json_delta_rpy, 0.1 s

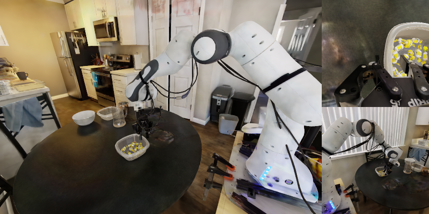R 601 91 60, -30 29 -91, 26 94 21, 45. Camera 138 585 564, 51 -76 -41, -83 -56 -1

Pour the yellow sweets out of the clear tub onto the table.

{"arm": {"position": {"x": -0.5, "y": 0.8, "z": -3.4}, "rotation": {"roll": -0.1, "pitch": 0.1, "yaw": -0.1}, "grip": 0.06}}
